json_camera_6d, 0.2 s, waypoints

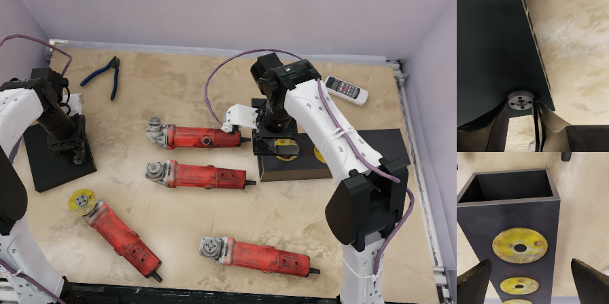R 133 -34 790, -6 39 92, -1 -92 39, 86. L -398 13 844, -3 41 91, 99 -12 9, 27. Camera 822, 2 -41 -91
{"right": {"position": [0.133, -0.034, 0.790], "rotation": [-0.998, -0.010, -0.060, -0.014, -0.922, 0.387], "gripper": 0.086}, "left": {"position": [-0.398, 0.013, 0.844], "rotation": [-0.151, -0.905, 0.397, 0.988, -0.125, 0.090], "gripper": 0.027}}

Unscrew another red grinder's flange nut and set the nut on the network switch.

{"right": {"position": [0.143, -0.016, 0.792], "rotation": [-0.998, 0.045, -0.042, -0.060, -0.890, 0.451], "gripper": 0.086}, "left": {"position": [-0.401, 0.013, 0.841], "rotation": [-0.151, -0.900, 0.408, 0.988, -0.130, 0.078], "gripper": 0.000}}
